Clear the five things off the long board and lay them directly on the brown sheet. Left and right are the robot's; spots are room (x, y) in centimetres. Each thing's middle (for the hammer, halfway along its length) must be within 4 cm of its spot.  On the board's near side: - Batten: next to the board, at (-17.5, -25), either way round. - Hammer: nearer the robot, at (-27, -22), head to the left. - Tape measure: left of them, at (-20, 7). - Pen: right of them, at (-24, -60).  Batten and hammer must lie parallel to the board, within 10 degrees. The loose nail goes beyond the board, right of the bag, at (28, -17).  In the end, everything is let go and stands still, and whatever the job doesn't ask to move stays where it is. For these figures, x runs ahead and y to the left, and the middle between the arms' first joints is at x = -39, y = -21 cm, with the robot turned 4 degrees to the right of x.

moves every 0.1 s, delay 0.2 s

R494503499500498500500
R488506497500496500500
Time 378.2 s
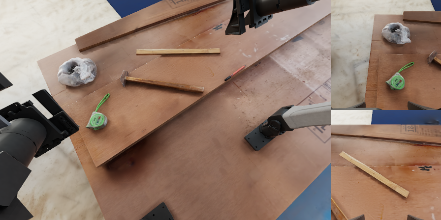C568 R555585359460565564585500553073 L429590272458568560582500557074

R473515494498492499500
R459526489496488497500
R445539486494484495500
R438549485493482493500
R433544485495481494500
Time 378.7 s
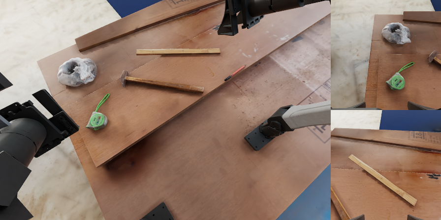C568 R542586357451562561578500563073 L429590272458568560582500557074

R430536487497480496500
R431538485497479495500
R431540483497478495500
R433547480496477493500
R434553479495477492500
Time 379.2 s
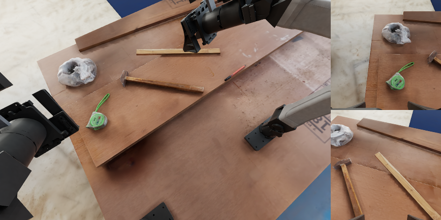C568 R513599352440566545559499580073 L429590272458568560582500557074

R435553478496476492494
R436552478496476492494
R440545480497477493500
R446540481498479494500
R462532484498484495496
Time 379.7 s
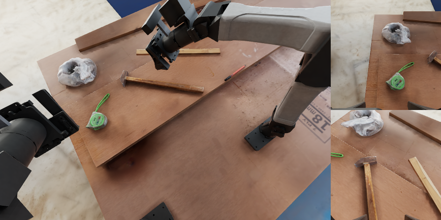C568 R485617346435572524534499594066 L429590272458568560582500557074

R474526487499488496500
R488520491498492496500
R495517493498494496500
R499518494498496496500
R500519494498497496500
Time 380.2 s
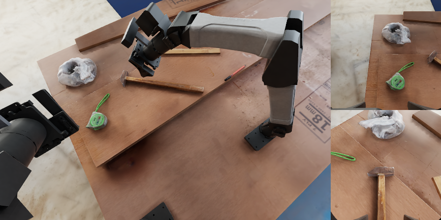C568 R474621343433573516522499598060 L429590272458568560582500557074

R500520494498497495500
R500520494498497495500
R501518494498498496500
R500511495499498498500
R501504497
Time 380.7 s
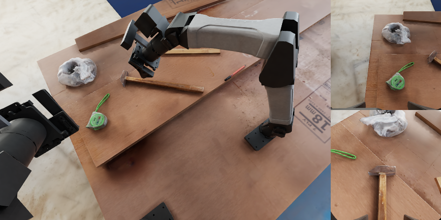C568 R474625342435575514520499598060 L429590272458568560582500557074

R501503499
R502503500
R502503500
R502503500
R502503500
R502503500
R501502500
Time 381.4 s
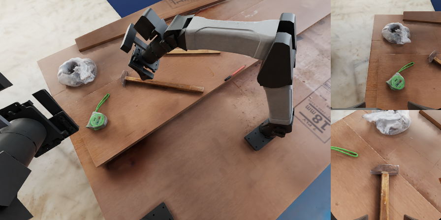C568 R474625341435575513519500598060 L429590272458568560582500557074

hold
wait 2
R498502501
R495505501
R486514502500501500500
R479522502499502499500
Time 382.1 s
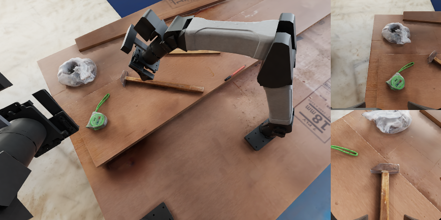C568 R474626341435575513519500598060 L429590272458568560582500557074

R481518502
R480511502
R479501505502503503500
R478497507502504504500
R481501506502504503500
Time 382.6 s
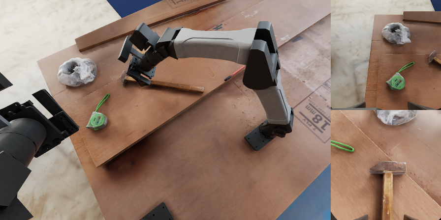C568 R469637341438578511518501598060 L429590272458568560582500557074

R484503505501503503500
R487502504501503502500
R489500504501503502500
R489498504501503503500
R490496504502503503500
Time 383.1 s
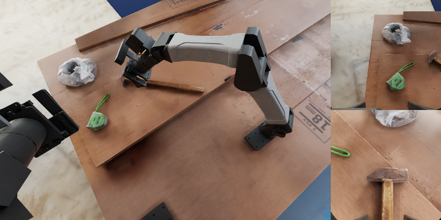C568 R465641342438578511519501598060 L429590272458568560582500557074

R491498503501502503500
R493501503
R495503502
R496506501
R498506501
